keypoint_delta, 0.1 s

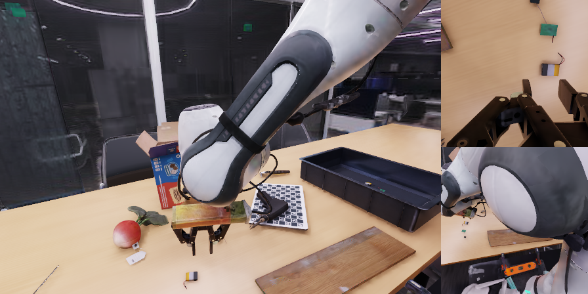R -54 403 415, -4 100 1, -99 -3 -15, 38. Camera 506, -1 32 95, 100 2 0

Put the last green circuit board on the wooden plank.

R483505488514498498504503500
